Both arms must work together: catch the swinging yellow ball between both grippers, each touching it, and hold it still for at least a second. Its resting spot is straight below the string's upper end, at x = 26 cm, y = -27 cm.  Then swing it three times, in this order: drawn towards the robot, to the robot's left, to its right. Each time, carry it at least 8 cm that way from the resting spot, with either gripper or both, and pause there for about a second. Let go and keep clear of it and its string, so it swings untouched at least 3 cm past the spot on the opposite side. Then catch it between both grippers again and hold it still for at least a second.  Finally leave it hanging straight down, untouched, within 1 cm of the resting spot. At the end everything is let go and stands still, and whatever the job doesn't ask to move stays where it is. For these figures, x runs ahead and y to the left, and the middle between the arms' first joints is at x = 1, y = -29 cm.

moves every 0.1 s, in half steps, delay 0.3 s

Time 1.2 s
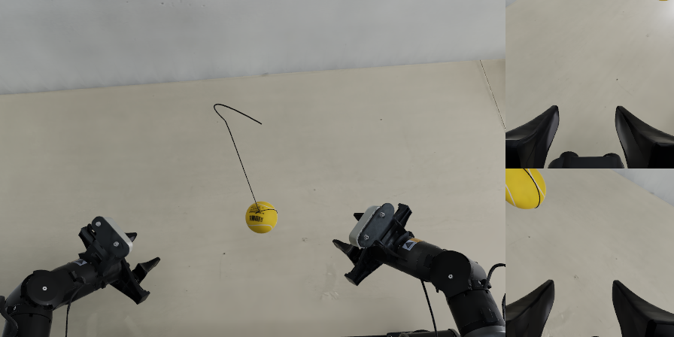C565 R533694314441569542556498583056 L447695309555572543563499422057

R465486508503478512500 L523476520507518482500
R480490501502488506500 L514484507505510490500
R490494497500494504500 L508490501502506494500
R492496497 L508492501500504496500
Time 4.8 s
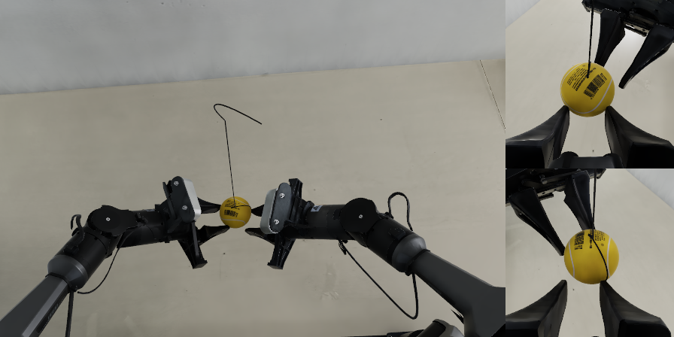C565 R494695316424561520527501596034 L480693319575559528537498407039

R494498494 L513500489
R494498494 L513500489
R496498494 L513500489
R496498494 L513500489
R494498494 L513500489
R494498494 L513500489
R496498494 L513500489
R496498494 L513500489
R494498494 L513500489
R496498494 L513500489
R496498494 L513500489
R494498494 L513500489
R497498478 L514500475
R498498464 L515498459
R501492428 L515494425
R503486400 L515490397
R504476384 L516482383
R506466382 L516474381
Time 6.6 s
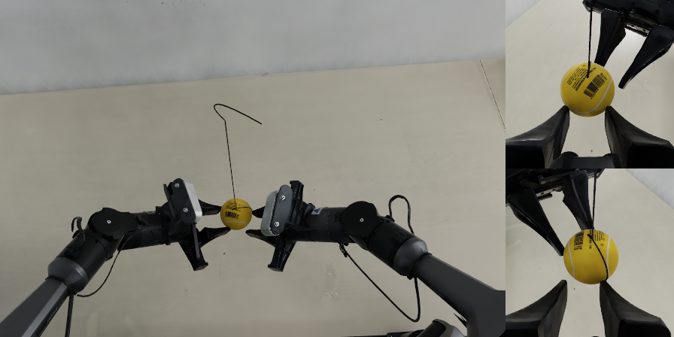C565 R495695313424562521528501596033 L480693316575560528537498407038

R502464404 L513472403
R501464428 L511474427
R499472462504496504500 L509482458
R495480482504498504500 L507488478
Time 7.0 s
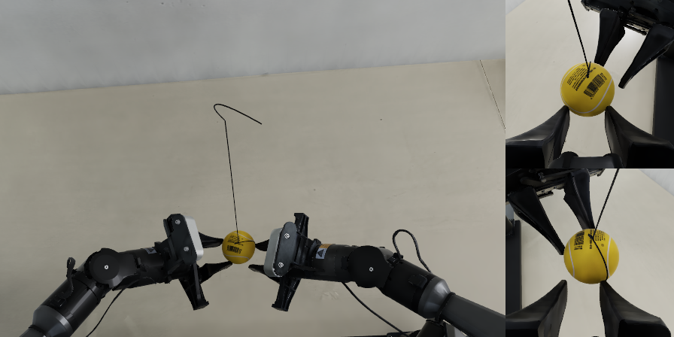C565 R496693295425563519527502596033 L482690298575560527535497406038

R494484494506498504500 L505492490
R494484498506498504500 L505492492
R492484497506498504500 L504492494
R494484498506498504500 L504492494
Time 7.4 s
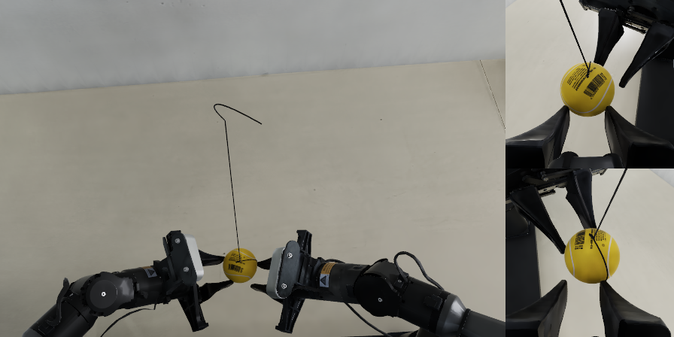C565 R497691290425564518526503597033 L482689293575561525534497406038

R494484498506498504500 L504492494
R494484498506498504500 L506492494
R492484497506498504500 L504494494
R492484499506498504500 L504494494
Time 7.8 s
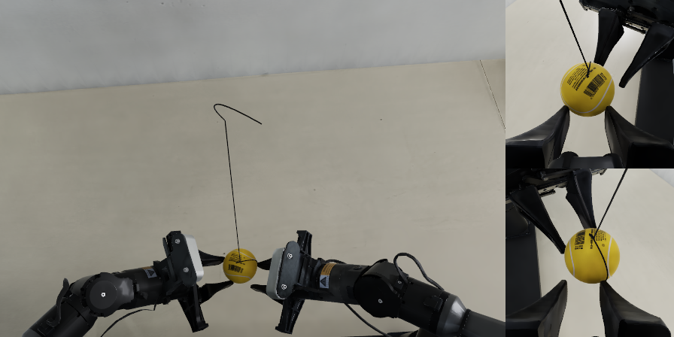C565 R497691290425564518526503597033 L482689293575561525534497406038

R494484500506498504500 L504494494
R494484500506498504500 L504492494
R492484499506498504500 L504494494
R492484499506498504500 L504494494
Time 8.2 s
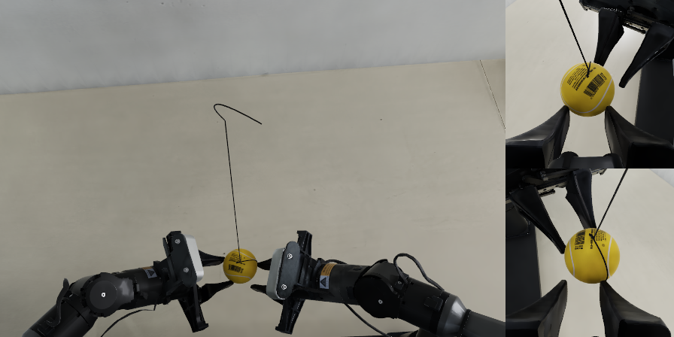C565 R497691290425564518526503596033 L482689293575561525534497406038

R492484499506498504500 L504494494
R492484497506498504500 L504494494
R492484499506498504500 L504494494
R492484499506498504500 L504494494
R514484501506498504500 L482494497502500496514
R536486504506498504500 L462494497502500496513
R528496536506504504500 L466504532502494498508
R513514571504514502500 L482518563502488500500
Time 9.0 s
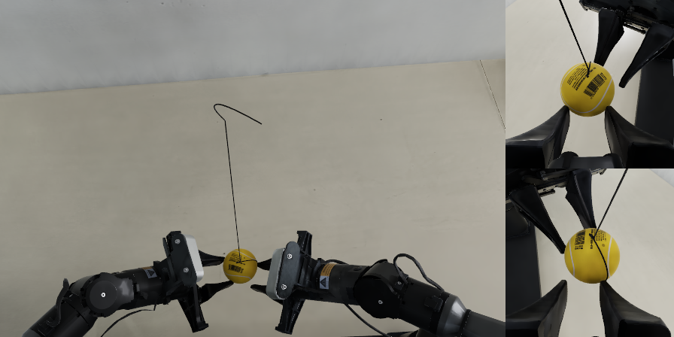C565 R497691289425564518525503597033 L482689293576560525534497406043

R494520612504524502507 L495524608502478500500
R487524639502530500507 L498522642504472500500
R487512631506528500500 L497510636506472500500
R493504610506524500500 L495506610506476502500
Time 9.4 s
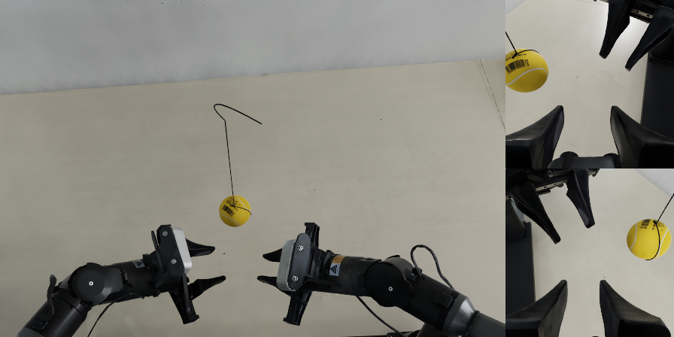C565 R499691297424561521529503596036 L479690300576559528538495408050

R495498568506510500500 L502500564506496502500
R497498540506500500500 L508500535504514502500
R489498521504482500500 L515500515504532500500
R479498513504468500500 L524498504502544500500
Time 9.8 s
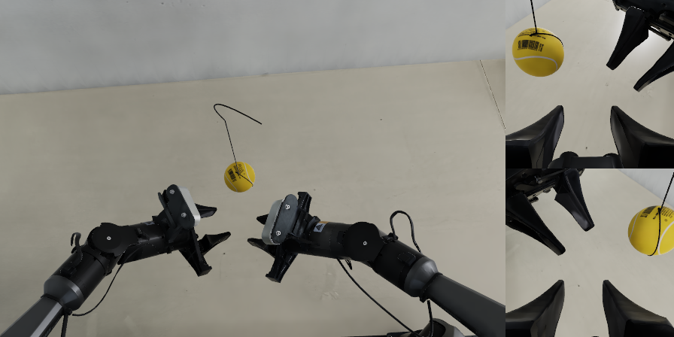C565 R496694314427562529539504592039 L479693319571560537549495413050

R480498507502466500500 L518498499502534500522
R482498503502470500500 L508498495502520500521
R488496503502482500500 L507502486502512500484
R496496506502492498500 L505502488502508502475
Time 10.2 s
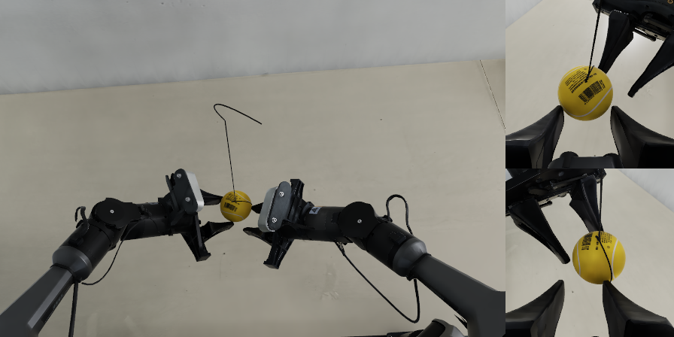C565 R493694317423561520527503596039 L481692323577559525534496406062

R497496512 L509502483500510502486
R495496514 L513502479498510500493
R493496514504504500480 L513502479498510500493
R491494515504506500480 L511502479498508500493
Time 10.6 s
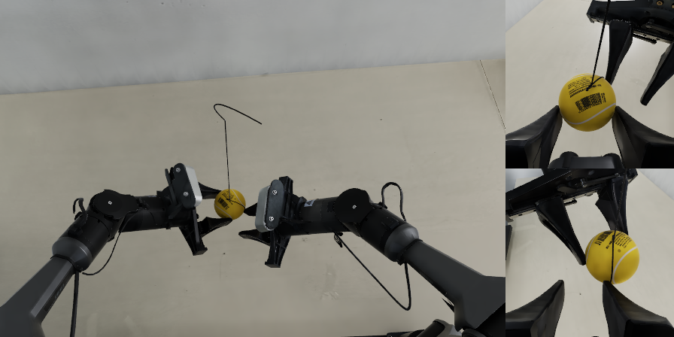C565 R491694315422561512518504598039 L480692325576559526534498406054

R489494511504504500491 L511502481498508500490
R490494503 L511502481496506500490
R490494503 L511502481496506500490
R490494503 L511502481496506498490
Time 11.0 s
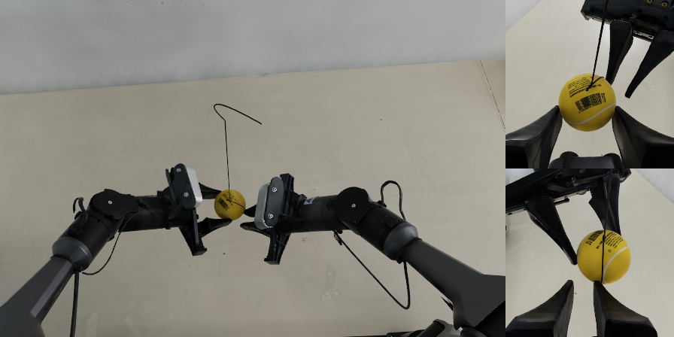C565 R491695317423562514520503598020 L480692324576559525533498406054

R490494503 L513502481498508498490
R490494503 L513502481498508498490
R490494503 L511502481496506498490
R490494503 L513502481496506498490
R490494503 L513502481494506498490
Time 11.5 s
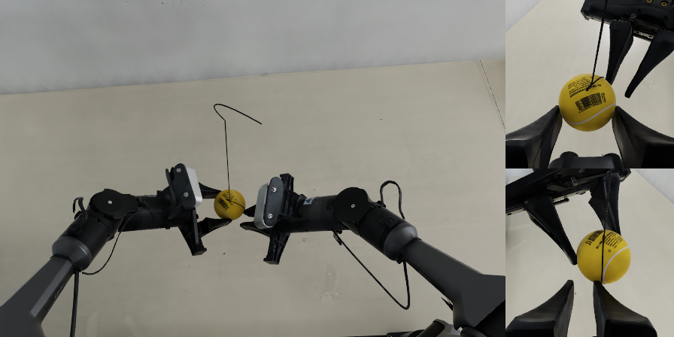C565 R491695317423562514521503598020 L480692325576559526532499405054

R490494503 L513502481494506498490
R490494503 L513502481496506498490
R490494503 L513502481496506498490
R490494503 L513502481496506498490
R490494503 L513502481496506498490
R490494503 L513502481494506498490
R490494503 L513502481494506498490
R490494503 L513502481494506498490
R490494503 L513502481496506498490
R508492501502502502516 L507502480496506498490
R528492498502504502516 L503502478496504498490
R571488495504510500525 L474500472494500498490
R609484495504518500518 L440496470496496498490
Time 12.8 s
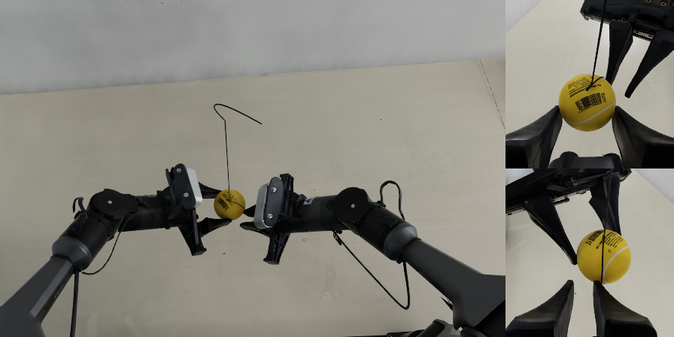C565 R491695316423562513520503598028 L480692325576559526533499405054

R631478489504520500525 L403488477500488500490
R636476481502516498518 L383478486504482502490
R610480479502512498525 L398478489504484502490
R583484482500508496518 L420482491502486504490
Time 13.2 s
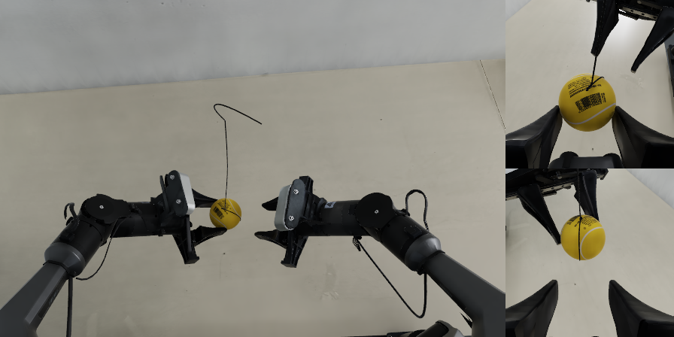C565 R505692316423560520527503596062 L474692319578558522531494405054

R549494485500504496508 L452490495502490504490
R525500490 L472496498502492504490
R512504495 L484500503502494502490
R510506497 L486500505502492502490
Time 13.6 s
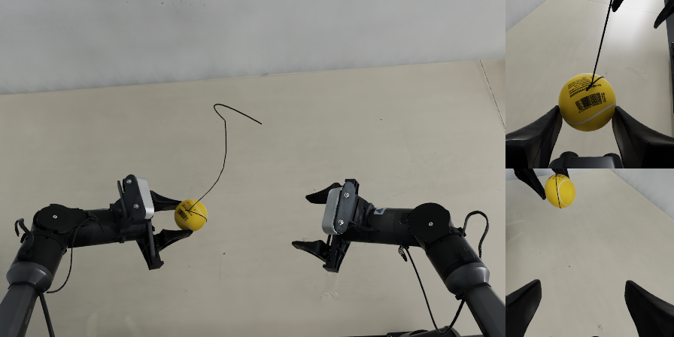C565 R519687314424560525532502595087 L461688317577558527536495407054

R508506497 L487500507502492502490
R508506497 L487500507502492502490
R506504498 L489502507502494502490
R504502500 L492502505502494502490
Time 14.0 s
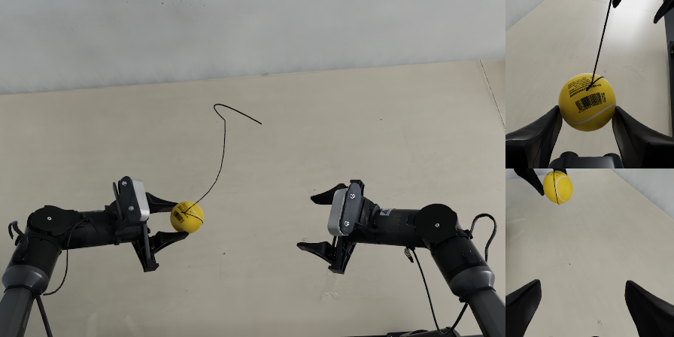C565 R520687313424560524532502595087 L461688317577558527536495407054

L494502506
L496502504
L498502504
hold
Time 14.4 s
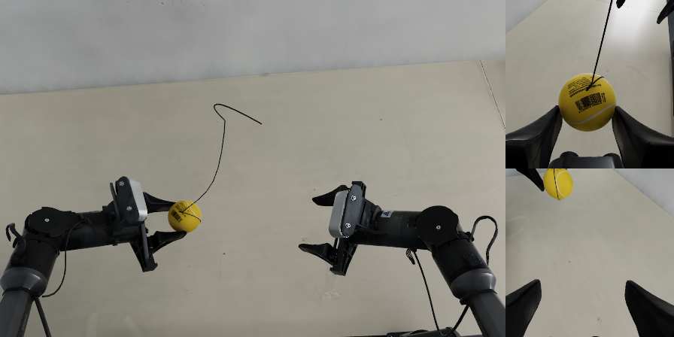C565 R520688313424561525532502595087 L460688317576559529538496408054

hold
hold
hold
hold
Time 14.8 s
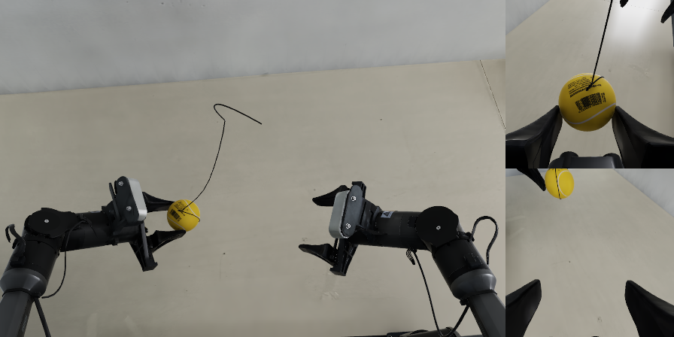C565 R520688313424561525532502595087 L459688318575559530539497408054

L506502500500502500525
L510504499500502500525
L542512501500506500500
L576520501500510500490
R474508504500498500500 L604524503498512498464
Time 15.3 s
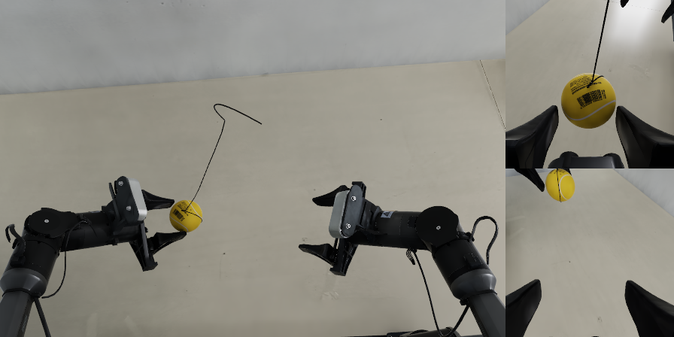C565 R520688313424561525532502595087 L459688318575559530539497408076

R445518506500494500500 L618524506496510498469
R399526513500486500500 L600516507496508498485
R364530521498482502500 L580506509498506498500
R370518523500484502500 L545498509
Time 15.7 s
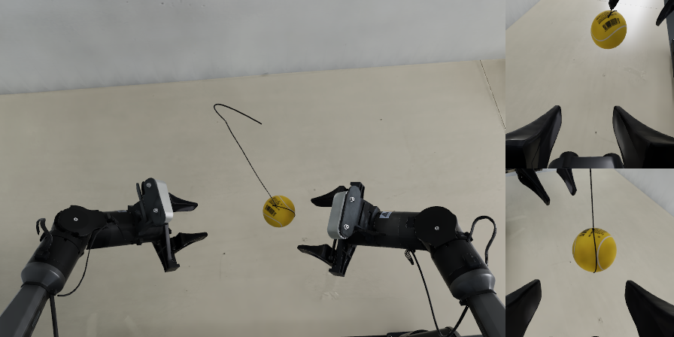C565 R517689312424561524530501595087 L474692317577559524532497405043

R390510523502488502500 L524498508
R435500514502492502500 L512496507
R465498508 L508496507
R486498503500498502483 L510496507
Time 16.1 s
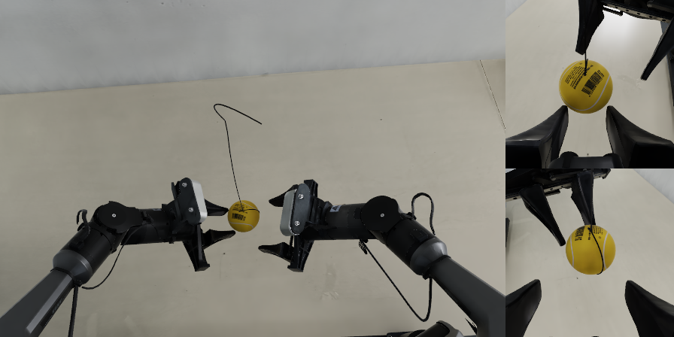C565 R498694315423562515521502598087 L483693317577560522529497404041

R490500503500500502483 L512496507
R492500503500500500468 L510498505
R492500503502498500475 L508498503
R492500497500496500488 L508498505500500500479
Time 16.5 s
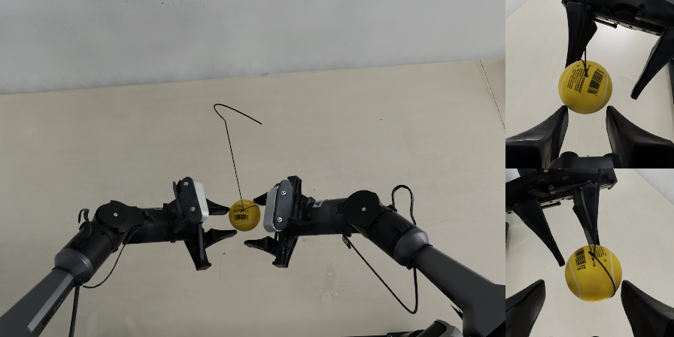C565 R495694316422561515520503598071 L484693318578559521529497404041

R493500491498494502492 L510498503500500500479
R491500487498494502492 L512496501500500498487
R487500479498492502492 L514494497
R487500479496492502490 L514494495
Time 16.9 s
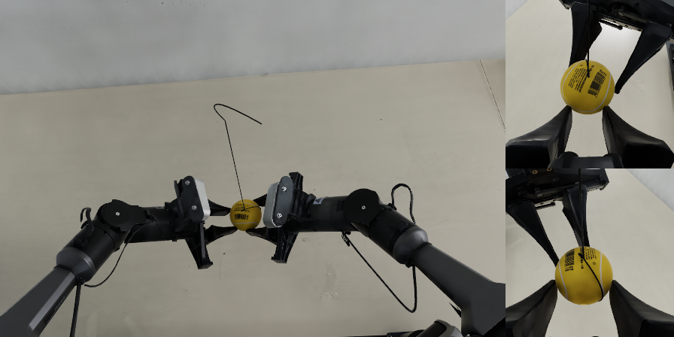C565 R495694319423561519524500597054 L484693319577560523530497405023

R487500479496492502490 L514494495
R488500477496492502490 L514494495
R488500477496492502490 L514494495
R488500477496492502490 L514494495
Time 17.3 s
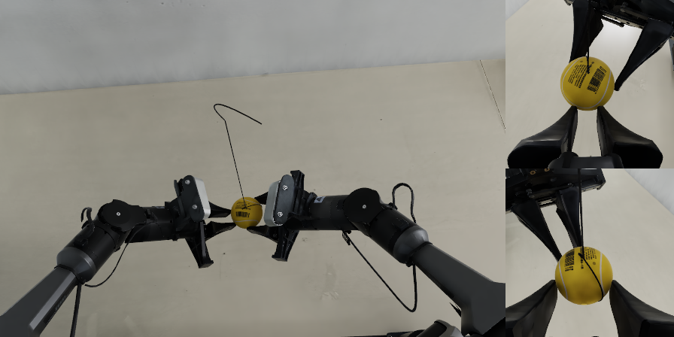C565 R495694319423561519524499597054 L484693319576560523531498405022

R488500477496492502490 L514494495
R488500477496492502490 L514494495
R488500477496492502490 L514494495
R488500477496492502490 L514494495
R488500477496492502490 L514494495
R488500477496492502490 L514494495
R488500477496492502490 L514494495
R488500477496492502490 L515494493
R488500477496492502490 L514494495
R488500477496492502490 L514494495
R488500477496492502490 L515494493
R492500477496492502490 L497494492500502496516
R495500478496492502490 L479492489500500496516
R527498482496492502490 L437488482498494496525
R561496492496494502490 L401484475500490498518
R594486502 L382478470500488500526
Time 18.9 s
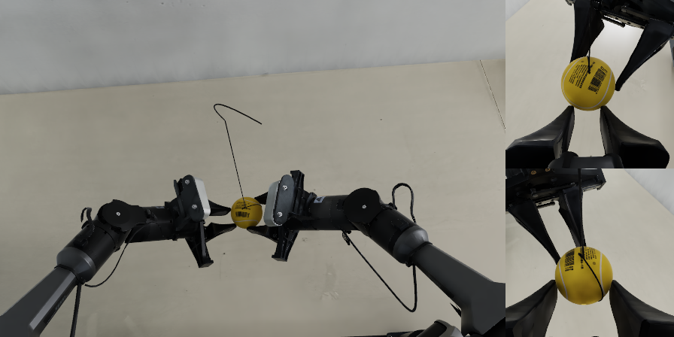C565 R495694318423561518523500597054 L483693319577560524532497405036

R610478505 L378476464500490502518
R594476500 L404478465500494500526
R573480495 L432484467498498500518
R541488493 L466492474498504500509
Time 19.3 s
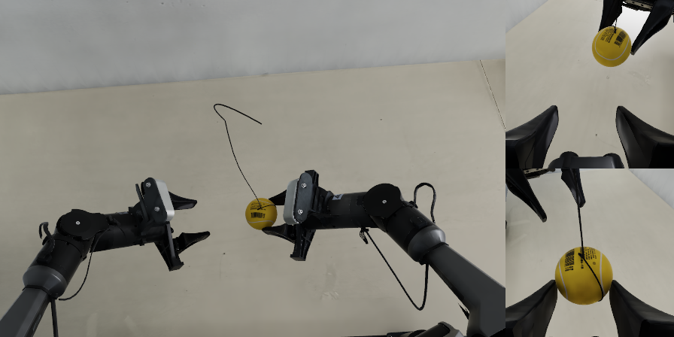C565 R507692319422560516522503598054 L464689318574558532542497409069

R520492493 L487498479
R508492495 L499500486
R504492496 L501500488
R504492498 L501498488
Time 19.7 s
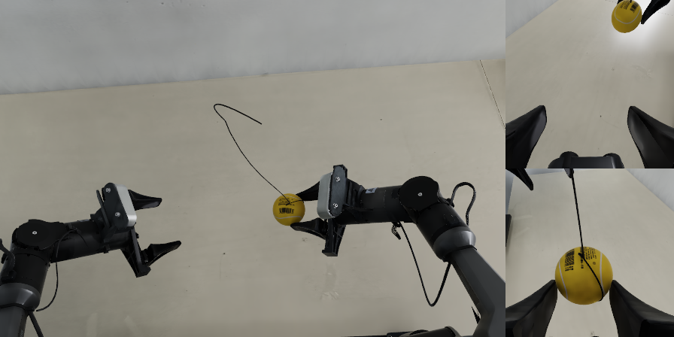C565 R516690319422560514520504598054 L455687315574558534544496410087

R504494498 L503498488
R502494498 L503500490
R502496498 L500500494
hold
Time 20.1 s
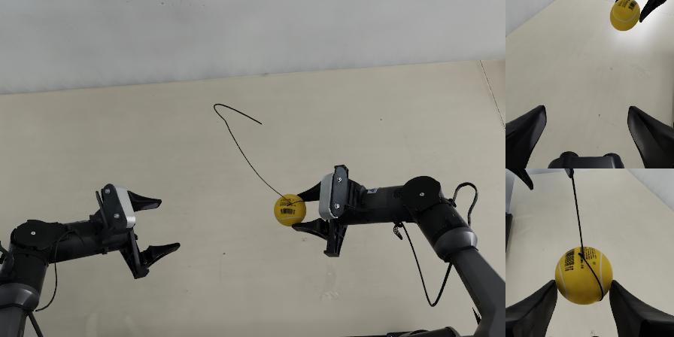C565 R516689319422560514520503598054 L455687314574558533543496410087

hold
hold
hold
hold
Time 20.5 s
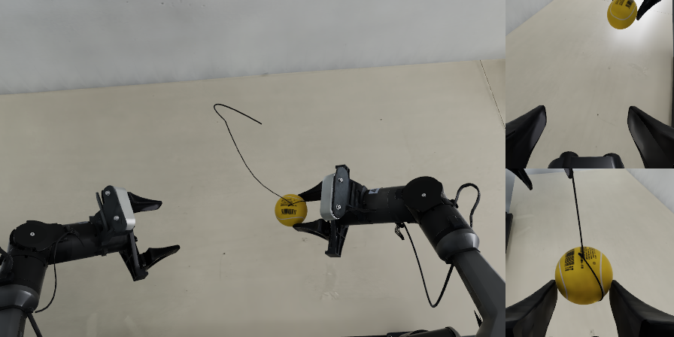C565 R516689319422560514520503598054 L455687314575558532542496409087

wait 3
R494502500500500500525
R490504499500500500525
R458514495
R426522491500502500490
R398526489498504500464 L528510506500504500500
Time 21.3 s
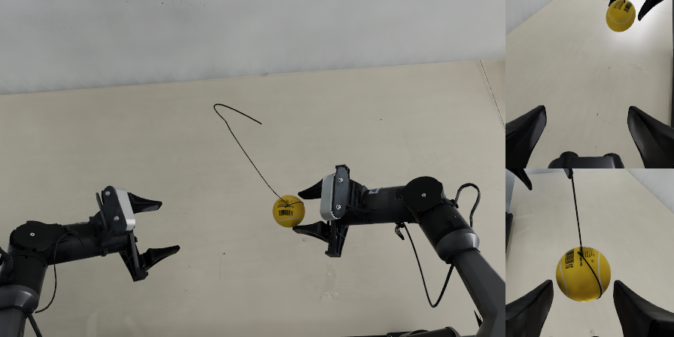C565 R516689319422560514519503598076 L455687314575558532542496409087

R386532490496508500469 L555518512500508500500
R404528494494508500485 L599528525500512500500
R426518499496508500500 L630532537500514500500
R458510505496508500500 L622524540500510500500
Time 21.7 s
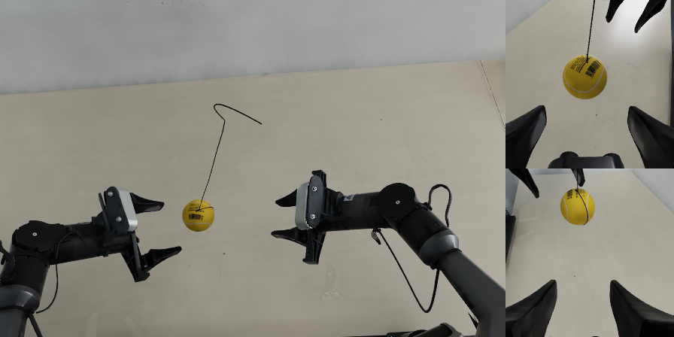C565 R501691315421560513516500599043 L459688313575559529538497408087

R480508507496506500500 L601510541500506500500
R493510508496506500500 L560500530
R496510506 L529498522
R496510506 L511498517500496498483
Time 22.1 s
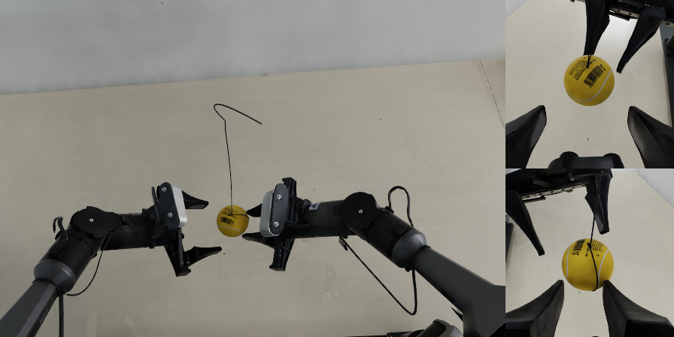C565 R492693314421560513517501599040 L479693316578560521528497404087

R494510506 L507498517500496498483
R494508504 L505498514500496498467
R494506502 L505498514502496498474
R494502502500502500480 L503498512502496500487
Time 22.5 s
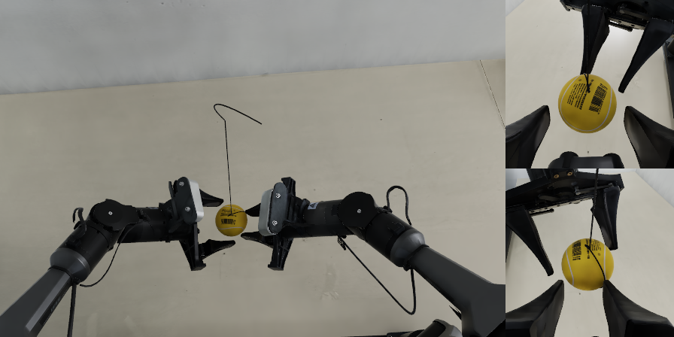C565 R492693314422561514518502598040 L482693317578559520528496404072

R492502501500500500480 L501498508502498500490
R490502495498498500490 L502498506500498500490
R489502489 L504498496500502500490
R489502487 L504498496
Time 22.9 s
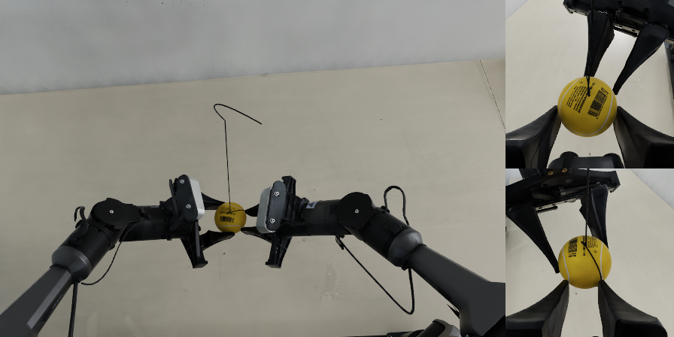C565 R492694317423561517522500598022 L482693319577559523530497405056

R489502485 L504498494
R491502485498494500500 L504498494
R491502485498494500500 L504498494
R491502485 L504498496
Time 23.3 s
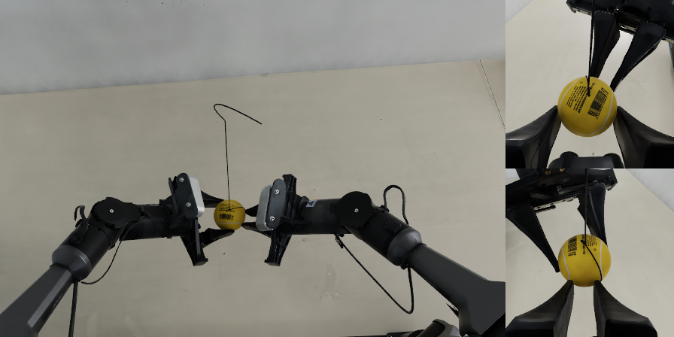C565 R492694317423561518523501597021 L482693320577560523530498405056

R491502485 L504498496
R491502485 L504498494
R491502485498494500500 L504498494
R491502485 L504500496
R491502485498494500500 L504498496
R491502485 L504498494
R491502485498494500500 L504498494
R491502485498494500500 L504498494
R491502485498494500500 L504498494
R491502485498494500500 L504498496
R491502485498494500500 L504498494
R509498485498496500517 L510500497
R527496482498498500517 L516500499
R568488478498504500525 L520500497
R604482477500510500518 L518500499
R626478478500514500520 L508500507
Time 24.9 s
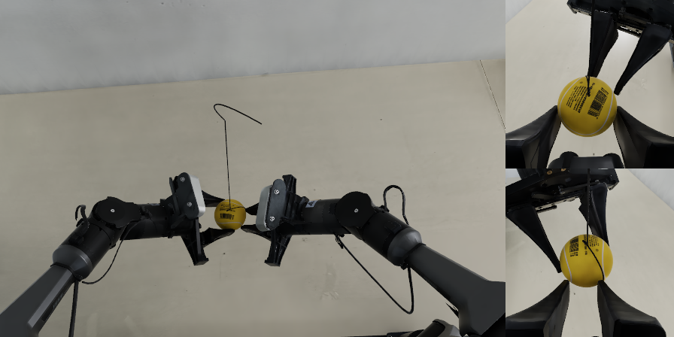C565 R493694316423561516522502598036 L483693320577560522530498404056

R632482477500516498512 L497502510
R606488477498512498527 L493502510
R580494479498508498523 L491502509
R543500483498504498522 L491502509500496500514
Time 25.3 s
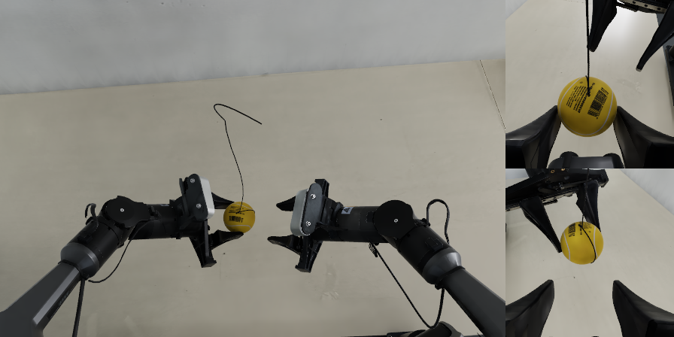C565 R511689314423560523530501596065 L486692319578559520527497404056

R521502487498502498512 L491504509500496500508
R511504491500500498505 L491504507
R508504495 L494502506
R506506494 L496502504
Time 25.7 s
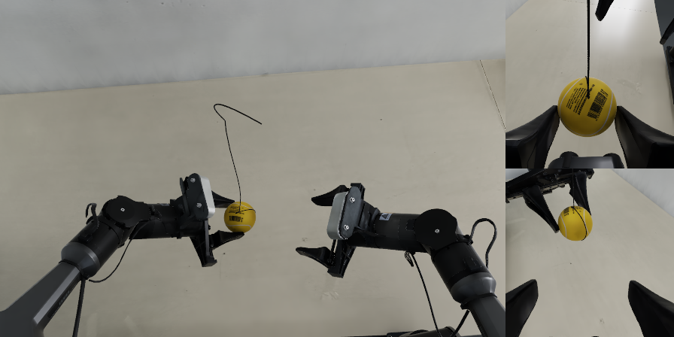C565 R520687312424560525533502594098 L486692319578559520528496404066

R506506494 L496502500
R504504494 L498502500
R502502498 L480500495500498500517
L465496488500496500517
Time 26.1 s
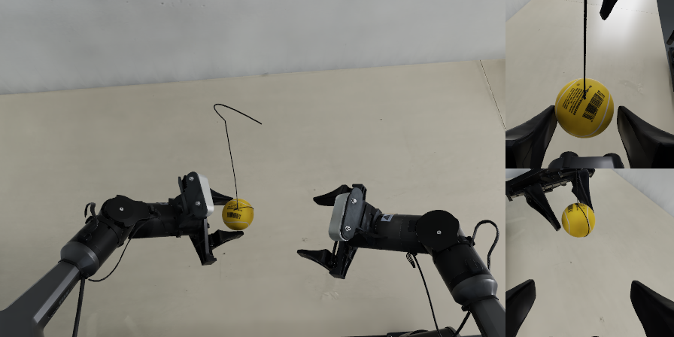C565 R520688311425561525533502594098 L486692320578559521529496404065

L428488475500492500527
L403478459500490500519
L387476450500490500509
L383478446498490500500
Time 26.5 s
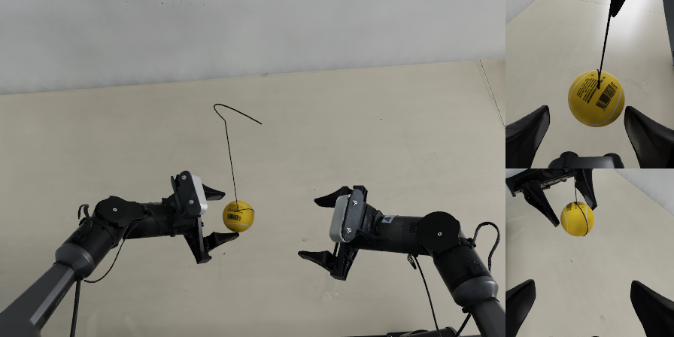C565 R521688311425561525533502594098 L480692320577559526534496406090

L409484452
L435488458498498502500
L470494468
L490498477
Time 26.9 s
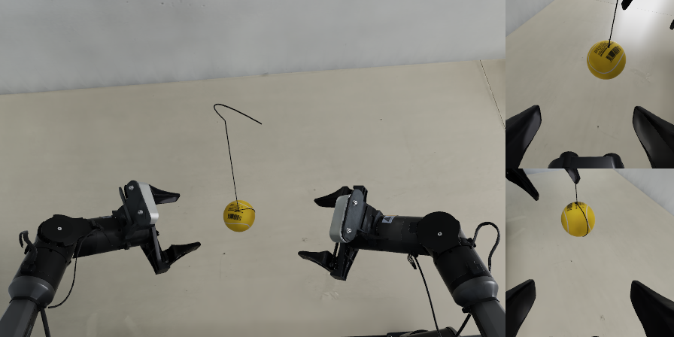C565 R521688311425561525533502594098 L459688316574558534544497410098

L501502482
L505502484498506500500
L505502484498506500500
L505502484
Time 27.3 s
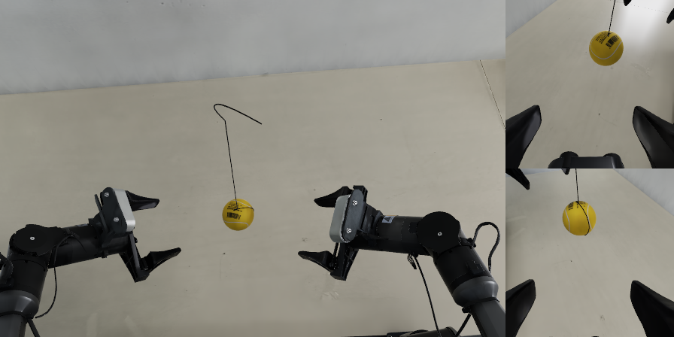C565 R521688311425561525533502594098 L455687314573559535545497411098

L503500488
L503500492
hold
hold
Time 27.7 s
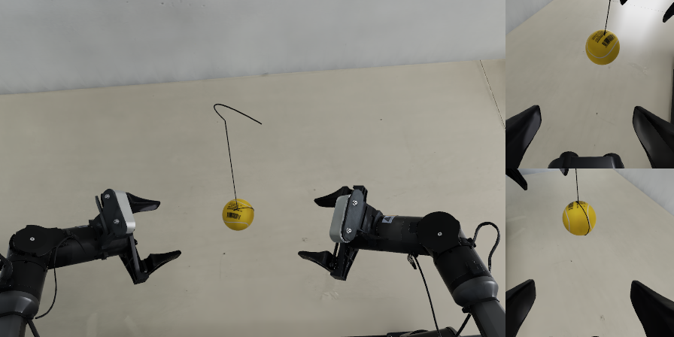C565 R521688311425561525533502594098 L455687312574559533543496410098

hold
hold
hold
hold
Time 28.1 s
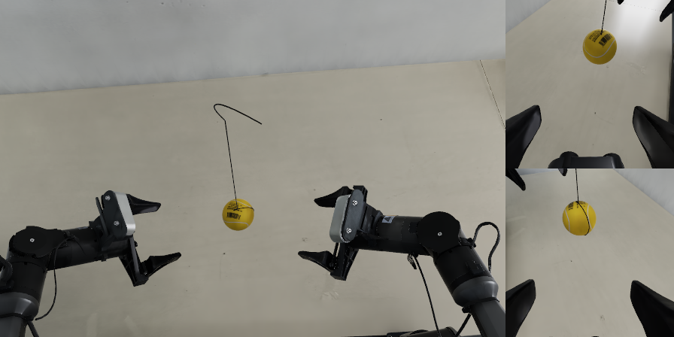C565 R521688311425561525533502594098 L456687312574559532542496409098

hold
hold
hold
hold
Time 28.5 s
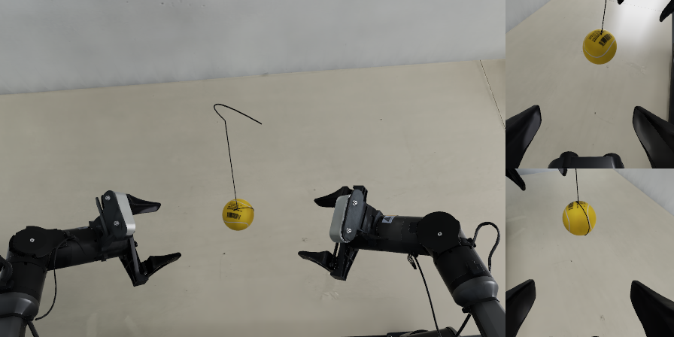C565 R521688311425561525533502594098 L456687312574559532542496409098

hold
hold
hold
hold
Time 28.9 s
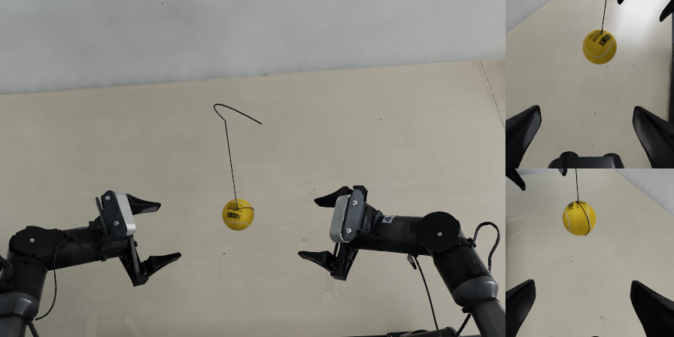C565 R521688311425561525533502594098 L456687312574559532542496409098

done
